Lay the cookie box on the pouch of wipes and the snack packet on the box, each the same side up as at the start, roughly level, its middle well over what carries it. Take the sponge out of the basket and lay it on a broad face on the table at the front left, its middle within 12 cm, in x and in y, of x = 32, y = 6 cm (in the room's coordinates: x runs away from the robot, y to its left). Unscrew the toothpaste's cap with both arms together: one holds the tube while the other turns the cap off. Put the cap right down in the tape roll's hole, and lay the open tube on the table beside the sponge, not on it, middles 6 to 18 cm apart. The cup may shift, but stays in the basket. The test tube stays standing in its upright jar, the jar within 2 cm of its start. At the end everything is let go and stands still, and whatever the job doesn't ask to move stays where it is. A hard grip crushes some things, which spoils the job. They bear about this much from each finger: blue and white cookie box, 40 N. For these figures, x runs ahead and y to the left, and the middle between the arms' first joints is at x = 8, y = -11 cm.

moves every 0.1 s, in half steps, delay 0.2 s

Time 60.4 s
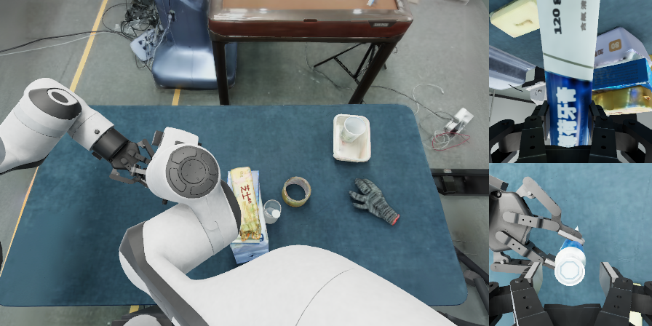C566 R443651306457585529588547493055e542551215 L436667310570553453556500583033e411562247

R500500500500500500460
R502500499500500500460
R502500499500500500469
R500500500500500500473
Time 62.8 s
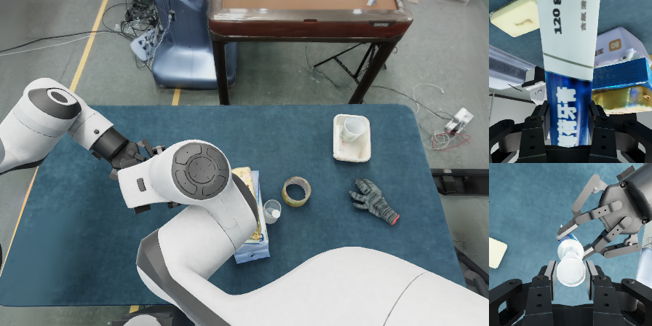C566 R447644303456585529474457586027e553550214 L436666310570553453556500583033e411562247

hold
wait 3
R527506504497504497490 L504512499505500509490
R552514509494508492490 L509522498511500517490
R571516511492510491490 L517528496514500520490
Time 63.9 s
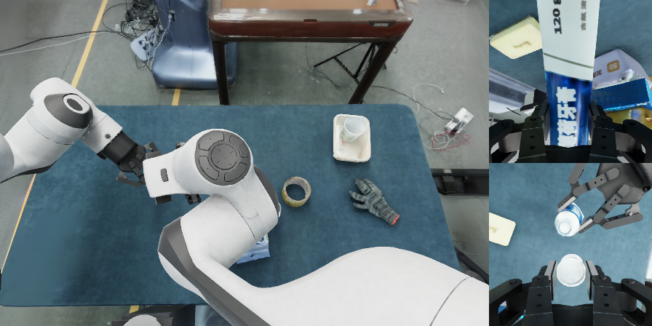C566 R461647306464589527479464591027e557551211 L438673310561567458556501583033e415559242

R555514506492508494490 L509524498513500518490
R574518514490510491490 L515530496515500521490
R548510507495504494490 L513518494509500514490
R542510504495504494490 L506520498509498514490
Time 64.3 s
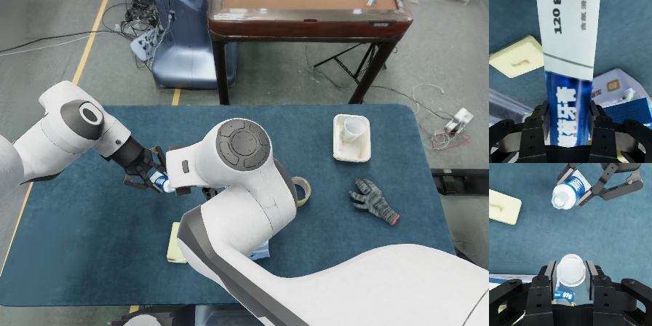C566 R473650308470593523483471594027e560551209 L440677310553577464556501583033e418557238

R554514505492508494490 L506524501513498518490
R576518513491510492490 L516532494516500523490
R546508508496506495490 L514518491510500515490
R539512504495506494490 L506520498510500515490
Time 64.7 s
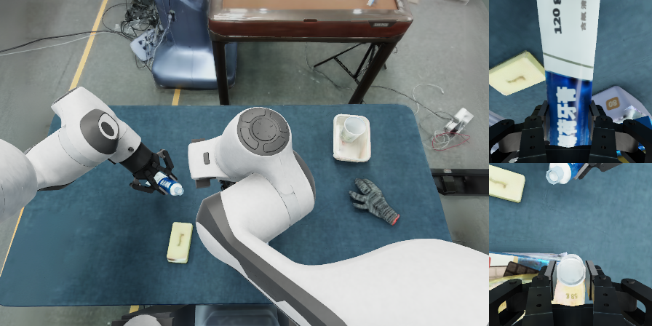C566 R484653310476595519488477597027e561551208 L443682310543586471556501583033e421555234

R554516505491508492490 L504526499514500520490
R567516512491508492490 L515530496515500521490
R564514514492508494490 L519534492516498523490
R560518510491508492490 L509538498517498527490
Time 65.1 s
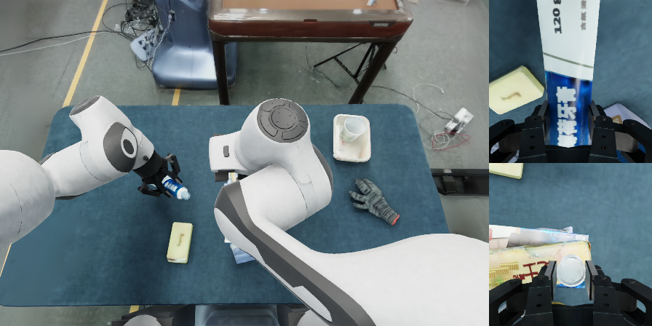C566 R495656311482597515493483598027e562551207 L445687310531593478556500583033e424554231

R546516508494506492490 L510530497515500521490
R547516510495506494490 L513536497514500520490
R553520508492508494490 L507546502518498524490
R552518509493506495490 L509544498514500523490
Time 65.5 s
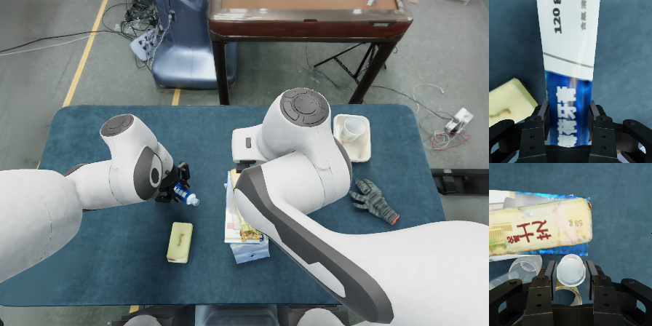C566 R508659313488599511498489599027e562551208 L448695309514598490556500583033e427554231

R545516510496504495490 L512550495510500515490
R544520505495506494490 L500556503510498512490
R541520505495504494490 L501548502508500509490
R534518506496504495490 L504538499
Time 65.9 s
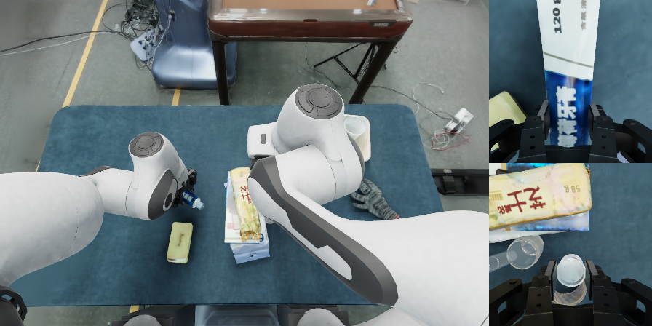C566 R517662315492599507503493600027e561551209 L450704309502600498555501583033e428556235

R532518504496504495490 L497524505
R548528504496504495490 L496528501
R546530506496504498490 L503528500
R537532503497504497490 L503508503
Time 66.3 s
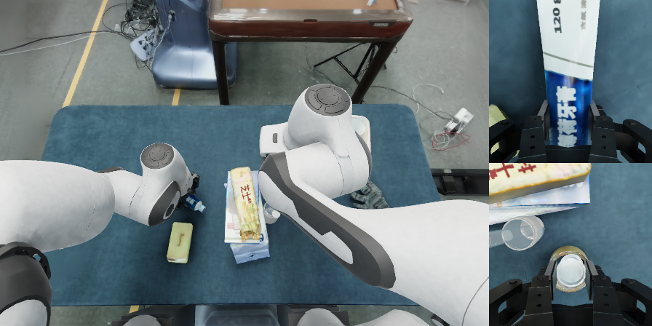C566 R526667315496600504506497600027e560551212 L450712308499600499556501583033e429559243

R533532502497502497490 L500502503
R528530503 L499502498500500500527
R528528503499502498490 L499502498500500500527
R523532502 L500500500502500499527
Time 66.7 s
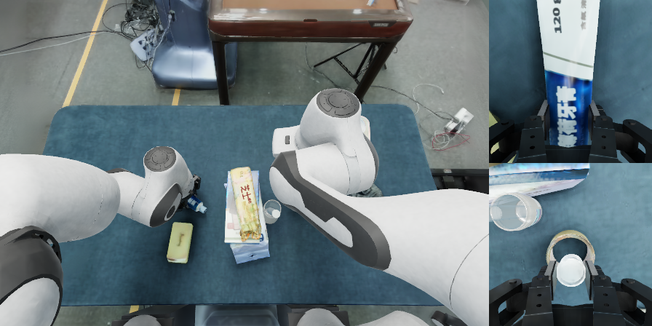C566 R534673316498600501509499600027e558551215 L450715309499600500556501583033e429561246

R517536502499500498490 L500498500502500499518
R514534501 L499476498500500500509
R511530501500500500490 L499452498
R506524501 L499430498
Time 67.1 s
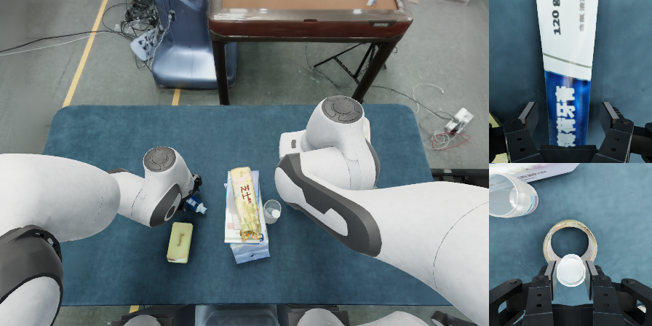C566 R538679316499600500510500599027e556551219 L450715309500600500556500583060e429560245

R503524500 L497426497
R501520502500500500490 L499440496
R501520502 L496440498500500500525
R500520503 L493436501500500500525
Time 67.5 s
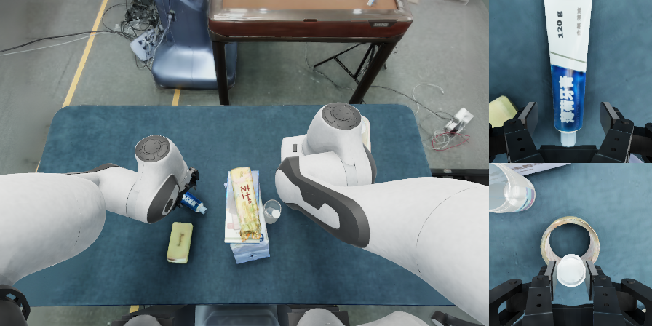C566 R540684316500600500511501599027e554551223 L450701309499600500556501583060e429555233

R501520502 L491430502500500500521
R500520500 L490434503499500498512
R500516500 L490448503
R498512501 L490458503
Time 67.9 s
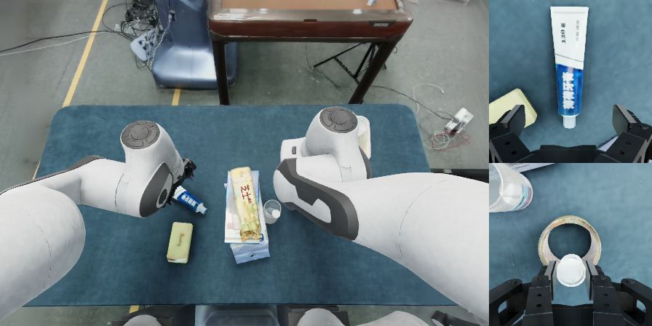C566 R540688316500600499511501599027e551552226 L448686310499600500556501583085e429551220

R498510501 L491466502
R498508501 L497476500
R500510500 L496482501
R500510500 L496482501
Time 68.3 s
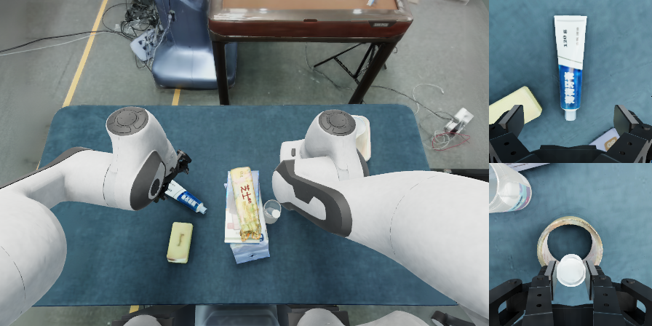C566 R540690316500600499511501599027e550552228 L447678311499600500556501583085e429551214

R500510500 L496482501
R498508501 L494484499
R498508501 L497486500
R498508501 L496486501
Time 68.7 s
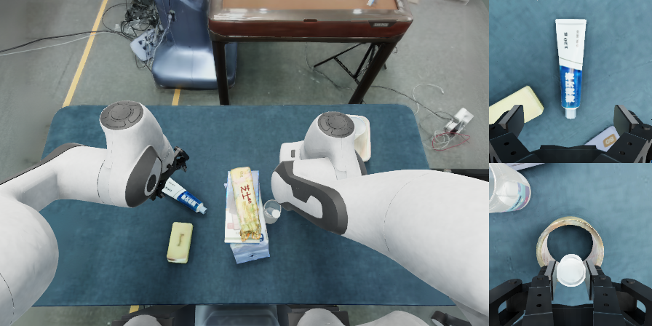C566 R540692316500600499511501599027e549552229 L446675311499600500556501583085e429550212

R500508500 L497484500
R500504500 L497492500
hold
hold
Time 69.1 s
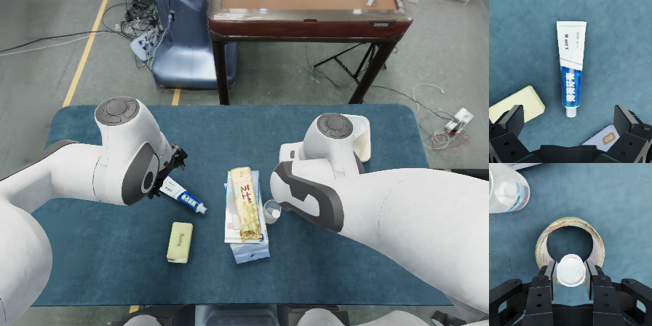C566 R540693316500600499511501599027e548552230 L445672311499600500556501583085e429550210

hold
hold
hold
hold
R499524498
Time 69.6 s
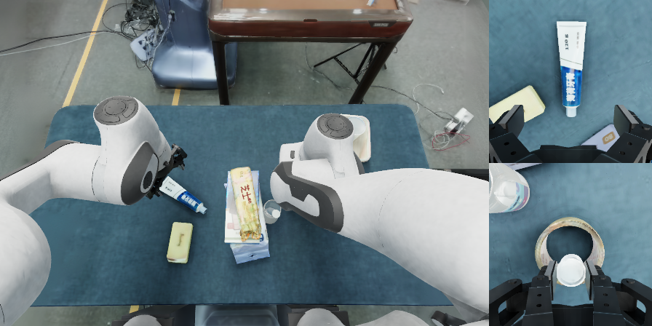C566 R540693316500600499511501599027e548553231 L445673311500600500556501583085e429550210

R497546500
R497562500
R493558501
R494536502
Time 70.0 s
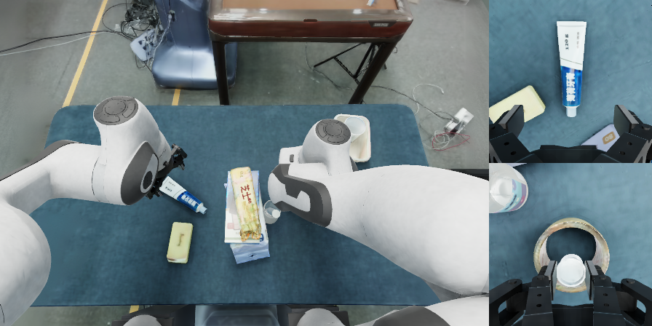C566 R540701315500600499511501599027e544554235 L445673311500600499556501583085e429550210

R500524503
R501512504
R498512501
R498508501498500501514
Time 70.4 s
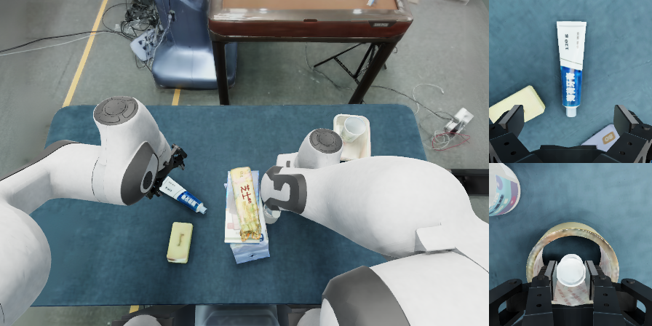C566 R539706315500600500511500599027e539557241 L445673311500600500556501583085e429550210

R498502501498500501507
R501498502500500500507
hold
R497474500
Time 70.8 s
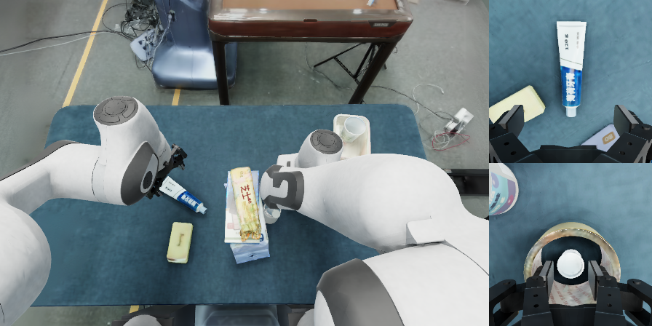C566 R540708316499600499511501599034e539557242 L445673311500600500556500583085e429550210

R500450500
R500416497
R505404496
R507396502499500498540
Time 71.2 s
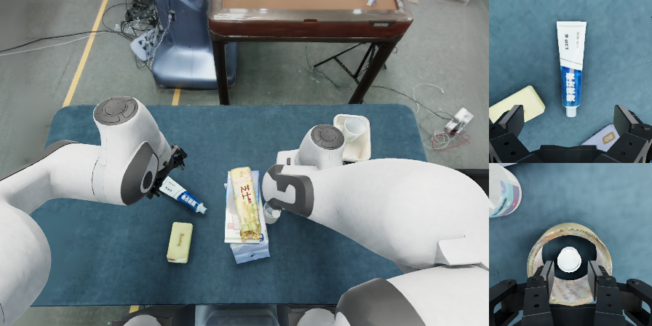C566 R539701316499600500511500599034e543555237 L445673311500600500556500583085e429550210

R511394507499500498540
R516396513499502498540
R516398513499502498538
R515418511499500498529
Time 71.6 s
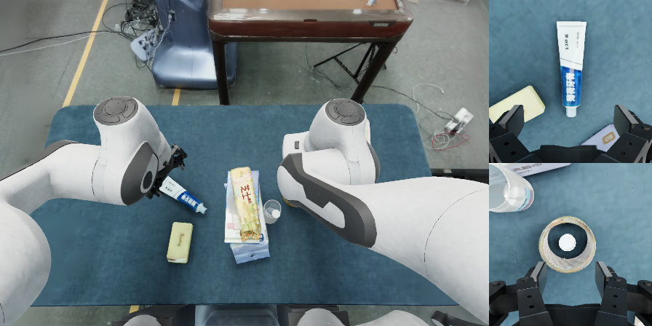C566 R541679317499600500511500599052e556551220 L445673311500600500556500583085e429550210

R510436509499500498519
R505472503499500498510
R503492500
R503504497
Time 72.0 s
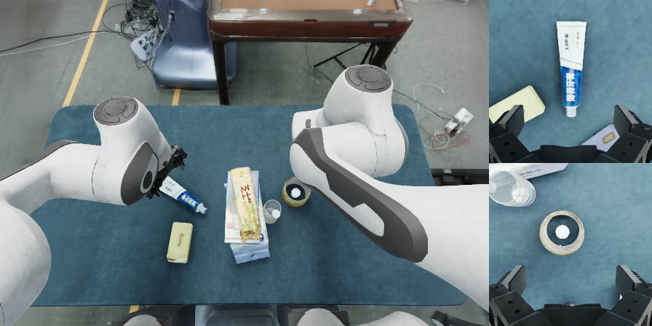C566 R543662320498600500511501599085e561551212 L445673311500600500556500583085e429550210

hold
hold
hold
hold
hold
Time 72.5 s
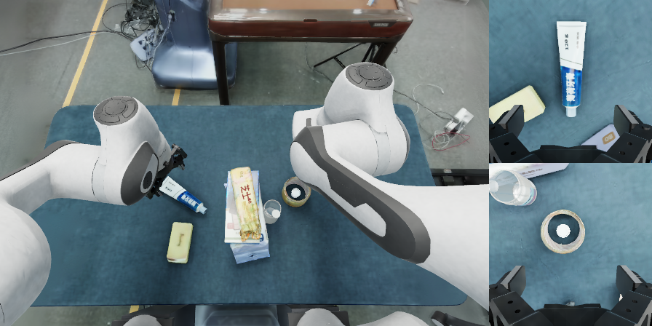C566 R543663319499600499511501599085e561551212 L445673311500600500556500583085e429550210

hold
hold
hold
hold
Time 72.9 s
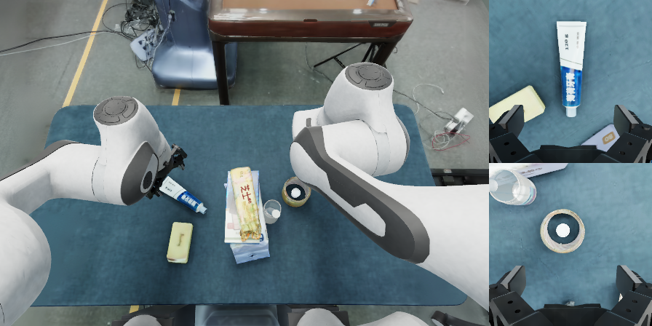C566 R543663319499600499511501599085e561551212 L445673311500600500556500583085e429550210

hold
hold
hold
hold
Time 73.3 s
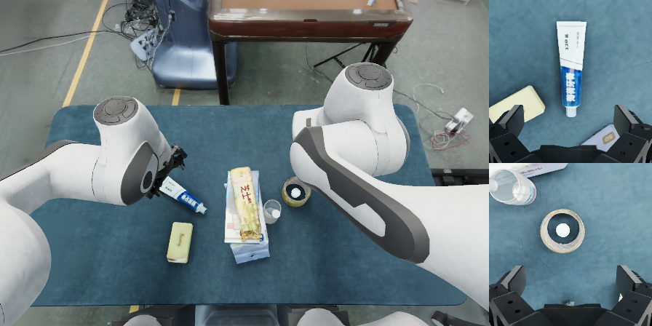C566 R543663319499600499511501599085e561551212 L445673311500600500556500583085e429550210

hold
hold
hold
hold
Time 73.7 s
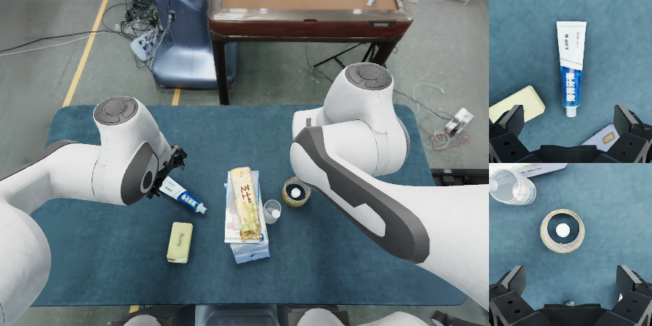C566 R543663319499600499511501599085e561551212 L445673311500600500556500583085e429550210

done
